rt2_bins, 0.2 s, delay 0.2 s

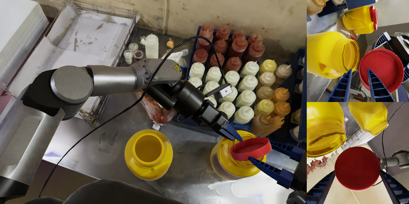R 339 -254 329, 29 88 -38, -71 46 53, 95. L 367 -194 278, -25 -90 -36, -21 -32 92, 33. Camera 133 -23 925, 39 13 -91, 31 -95 0

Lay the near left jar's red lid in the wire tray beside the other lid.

0 128 128 128 128 128 128 117 124 125 126 128 128 126 173
